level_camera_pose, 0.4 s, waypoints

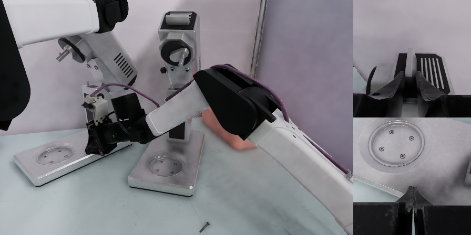R -256 350 581, -90 33 30, 32 1 95, 0. L -271 -20 649, -82 -8 56, 49 -60 63, 14. Camera 399, 1 38 92, 100 -2 0
R436587395410533530532501595000 L432495412418492556549440563014

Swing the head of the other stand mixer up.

R436586396410532530532500595000 L434498415421493561554444563036
